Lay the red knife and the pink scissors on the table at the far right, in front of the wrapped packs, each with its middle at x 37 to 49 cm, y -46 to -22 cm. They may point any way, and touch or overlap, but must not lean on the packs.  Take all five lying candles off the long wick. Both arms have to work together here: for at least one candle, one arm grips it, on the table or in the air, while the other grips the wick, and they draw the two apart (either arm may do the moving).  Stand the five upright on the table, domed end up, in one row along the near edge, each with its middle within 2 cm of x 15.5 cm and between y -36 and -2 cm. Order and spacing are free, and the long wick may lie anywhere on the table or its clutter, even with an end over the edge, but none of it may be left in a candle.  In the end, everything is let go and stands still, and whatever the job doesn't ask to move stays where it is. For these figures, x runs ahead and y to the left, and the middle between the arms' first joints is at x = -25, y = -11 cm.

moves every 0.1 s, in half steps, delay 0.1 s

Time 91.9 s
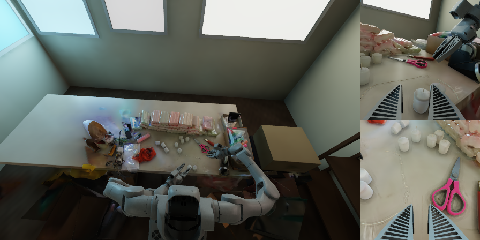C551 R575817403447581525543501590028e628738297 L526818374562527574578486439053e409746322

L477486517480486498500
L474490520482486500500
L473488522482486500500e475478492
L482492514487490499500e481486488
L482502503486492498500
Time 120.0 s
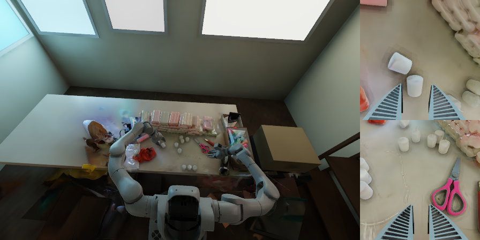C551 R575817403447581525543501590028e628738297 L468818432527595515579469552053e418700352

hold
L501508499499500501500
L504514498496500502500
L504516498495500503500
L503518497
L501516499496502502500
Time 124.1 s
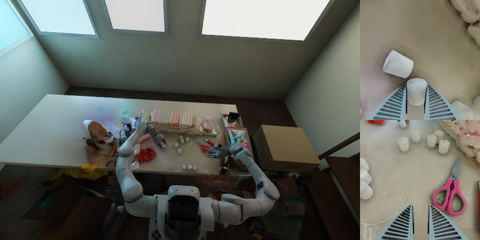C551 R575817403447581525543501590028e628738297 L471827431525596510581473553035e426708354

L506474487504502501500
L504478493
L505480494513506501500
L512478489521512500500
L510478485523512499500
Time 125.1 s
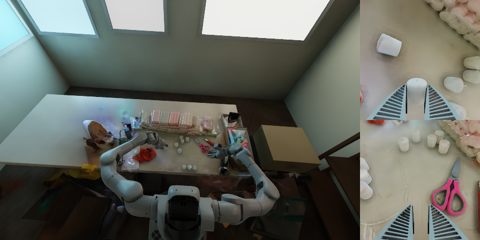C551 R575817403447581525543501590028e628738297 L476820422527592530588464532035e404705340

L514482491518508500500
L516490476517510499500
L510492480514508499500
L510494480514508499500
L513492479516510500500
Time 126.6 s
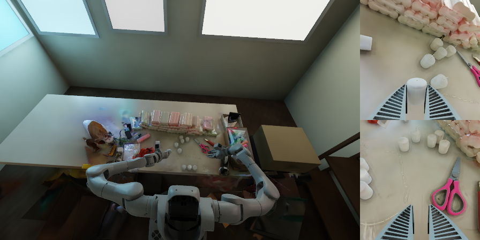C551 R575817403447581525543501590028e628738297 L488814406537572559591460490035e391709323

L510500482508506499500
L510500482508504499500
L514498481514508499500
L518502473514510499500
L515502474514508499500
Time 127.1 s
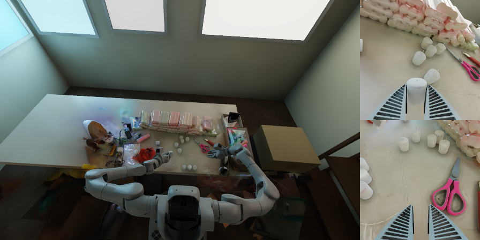C551 R575817403447581525543501590028e628738297 L491813401541564564590462479035e390712320

L510502482508506499500
L512504481508506499500
L516500479516508500500
L518504473516510500500
L520504472514510499500
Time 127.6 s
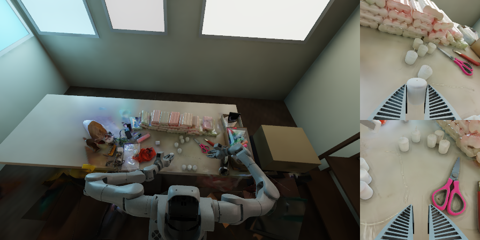C551 R575817403447581525543501590028e628738297 L495813396546556569589466469035e390716318

L517506475514510499500
L517508475516510500500
L517508475516510500500
L516508476514508499500
L516508476516510500500
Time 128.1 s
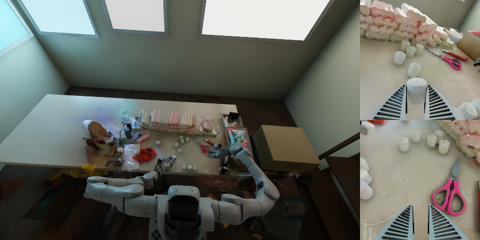C551 R575817403447581525543501590028e628738297 L498814391551547572586471458035e391722316

L517510475517512502500
L517512475517512502500
L514510478513508501500
L514512478514508499500
L516512479518512500500
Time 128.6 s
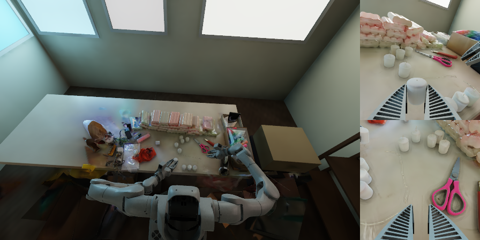C551 R575817403447581525543501590028e628738297 L502815385558535574581480445035e393729315

L516516476518512500500
L512512484511508499500
L512514484511508499500
L515510484517512502500
L515512484517510502500
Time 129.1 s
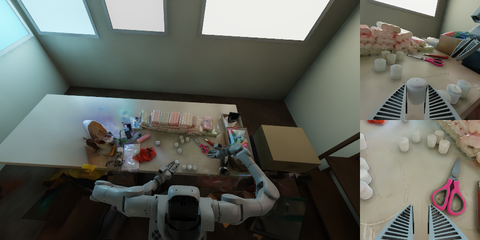C551 R575817403447581525543501590028e628738297 L505818380564525572576489436035e397736315

L512510489514508499500
L508512491511508499500
L509512492511508502500
L509510492510506501500
L508510494510506501500
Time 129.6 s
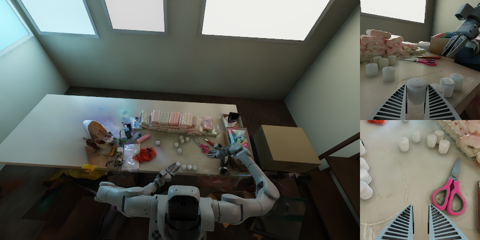C551 R575817403447581525543501590028e628738297 L507820377569517570572497430035e401742315

L507510495510506501500
L505508497508504499500
L505504497
L504506498
L501506501
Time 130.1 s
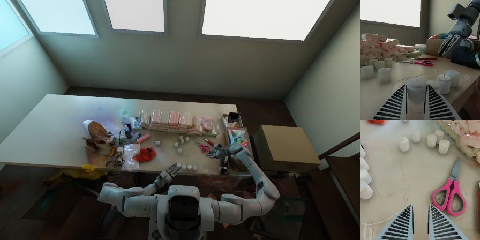C551 R575817403447581525543501590028e628738297 L509822376571513569570501428035e404746315

L501506501
L501506501
L504506501
L504504501
L501504501
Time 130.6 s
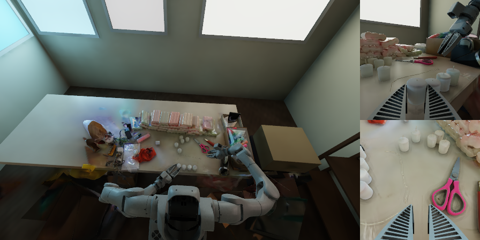C551 R575817403447581525543501590028e628738297 L509824376571513569570501428035e405747315

L501504501
L501506501
L501504501
L501504501
L503504503
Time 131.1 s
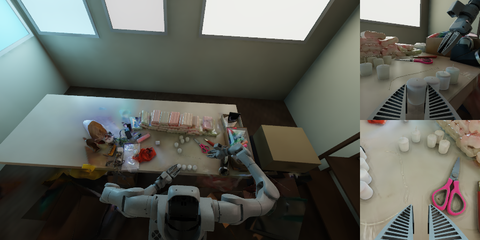C551 R575817403447581525543501590028e628738297 L509825376571513569570501428035e406748315

L503506503
L501506501
L501504501
hold
hold
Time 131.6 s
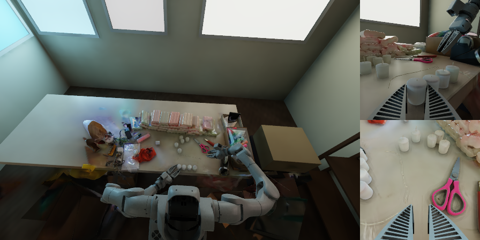C551 R575817403447581525543501590028e628738297 L510826376571513569570501428035e407749315

hold
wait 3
L500500500500502500520
L500500500500502500520
L497500503500500500512
hold
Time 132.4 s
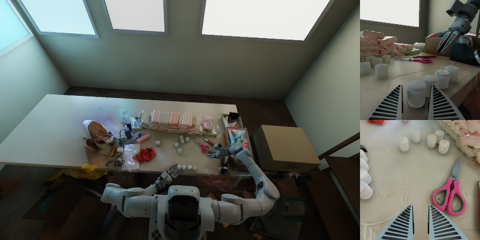C551 R575817403447581525543501590028e628738297 L510826376572513569569501428053e406749315

hold
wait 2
L494490498500498500500
L488480495499498499500
L487476494497498500500
L488480495497498500500
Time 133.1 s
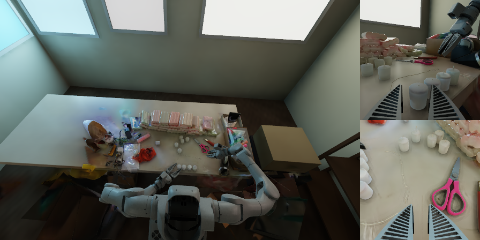C551 R575817403447581525543501590028e628738297 L508823375571513569570499429053e404747314

L485482502490486494500
L481482507481476486500
L490492499487486491500
L489492501487486491500
L481490510481478488500
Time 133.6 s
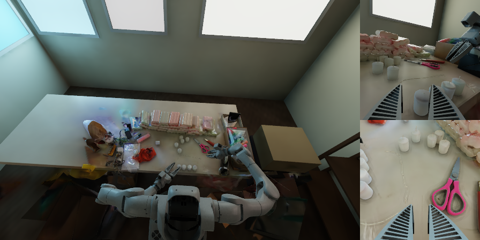C551 R575817403447581525543501590028e628738297 L504818377562516577579486440053e401744313

L490492502487484491500
L489494504487484491500
L482492511482480490500
L486490509485484490500
L485492514487484491500
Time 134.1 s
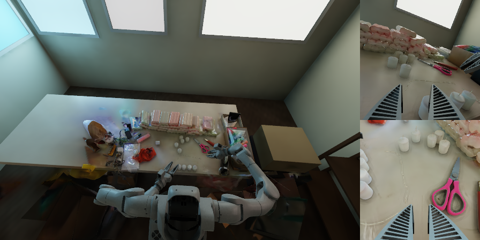C551 R575817403447581525543501590028e628738297 L500816379550522583585471456053e400744311

L481490518485480490500
L485488516487482488500
L485490516487484488500e492498491
L481492521485482490500e492496491
L482500511484484491500
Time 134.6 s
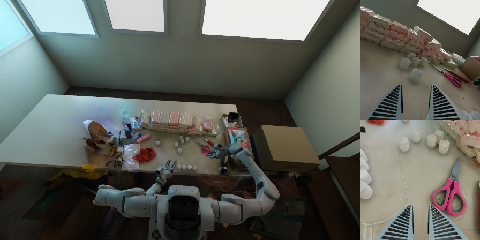C551 R575817403447581525543501590028e628738297 L495814385538529588588458475053e399743311

L484498515485484490500
L483494519485482490500
L483490522488482489500
L491492516493490493500
L491494516491490492500
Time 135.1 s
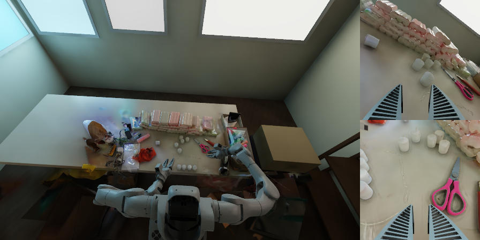C551 R575817403447581525543501590028e628738297 L491814389529537588586450493053e399742312

L486494522488486492500
L484492524488484489500e497498497
L490492518491488492500e498500493
L492506506490490494500
L488504513488486492500
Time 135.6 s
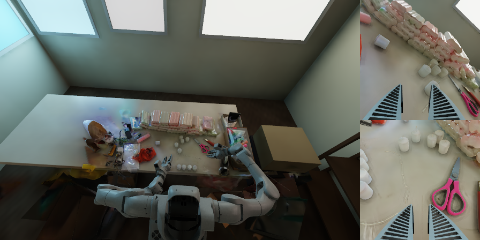C551 R575817403447581525543501590028e628738297 L486813394521544587582444508053e398740313

L487496521487486491500
L490494520490488491500
L487492523491488492500
L486496522490486491500
L487492523490486491500e502498504
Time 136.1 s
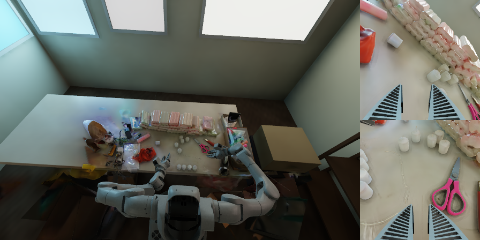C551 R575817403447581525543501590028e628738297 L482814400514552584576440525053e399739315

L490494520491488492500
L492506512488488492500
L488504516488486492500
L487494523490486491500
L489494522490488491500
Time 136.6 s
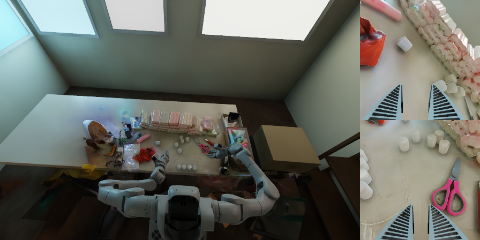C551 R575817403447581525543501590028e628738297 L478814405507560580567438540053e400738317

L489494525491488492500
L487496523490486491500
L486498525490486491500
L486498525490486494500
L484498524490486494500
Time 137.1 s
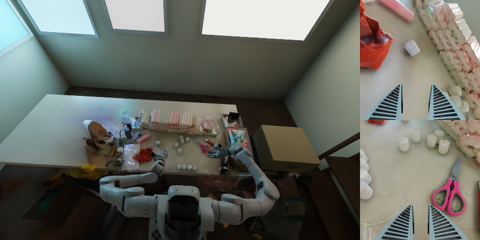C551 R575817403447581525543501590028e628738297 L474814411502567574557438554053e400735322

L486498525490486491500
L486498525490486491500e505476528
L486498522491488492500e508474531
L485486535494486492500
L483492531491486492500
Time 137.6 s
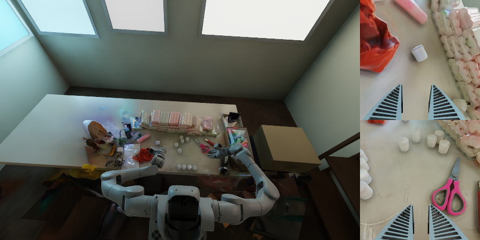C551 R575817403447581525543501590028e628738297 L469815416499574567544440567053e402731327

L485498526488486492500
L487500521490488494500e507472528
L489498525491486492500e509470529
L484488536492484491500
L484490534491484492500
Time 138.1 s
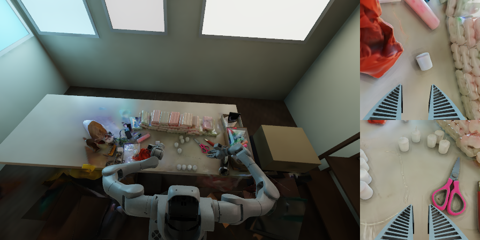C551 R575817403447581525543501590028e628738297 L465816422496581558530446578053e403726332

L489498522493488493500
L491502519491490492500e507472522
L490502518488488492500e509464526
L482484535493486493500
L489490528493488493500
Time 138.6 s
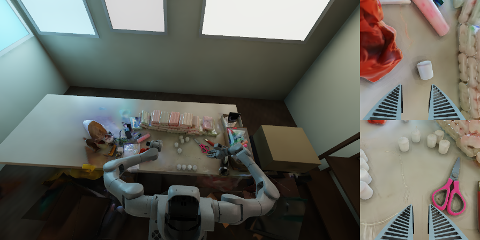C551 R575817403447581525543501590028e628738297 L461817427496587549517452586053e405721337

L497500513496494496500
L498500509496494496500e507476517
L496502510493492493500e508472518
L489486528497490495500
L493492520496492496500
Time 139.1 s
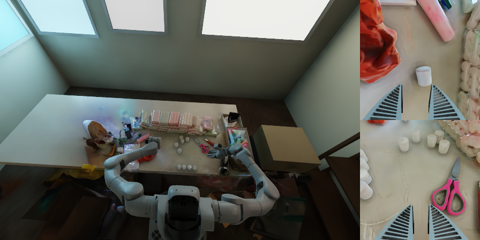C551 R575817403447581525543501590028e628738297 L459817430496590544508457590053e407717340

L498500511494494495500
L499500510494494495500
L499502507496496496500
L502500504
L501500501497498497500
